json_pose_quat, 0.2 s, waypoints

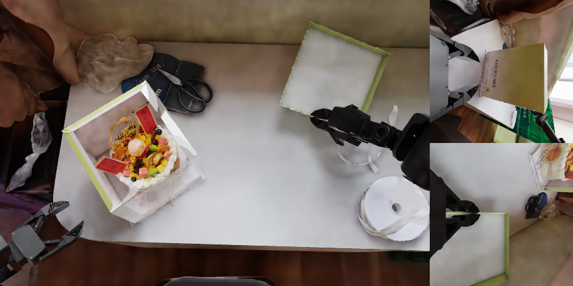R 518 -287 77, 49 47 -73, 86 -37 35, 2. L 277 347 66, 63 -70 -34, -74 -67 0, 61. Camera 164 -3 992, 30 -1 -95, -2 -100 0
{"right": {"position": [0.518, -0.287, 0.077], "rotation": [0.043, -0.741, -0.562, -0.365], "gripper": 0.002}, "left": {"position": [0.277, 0.347, 0.066], "rotation": [0.235, 0.749, -0.332, 0.524], "gripper": 0.061}}

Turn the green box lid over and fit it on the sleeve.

{"right": {"position": [0.542, -0.256, 0.082], "rotation": [0.002, -0.712, -0.553, -0.432], "gripper": 0.000}, "left": {"position": [0.277, 0.346, 0.065], "rotation": [0.235, 0.749, -0.332, 0.523], "gripper": 0.060}}
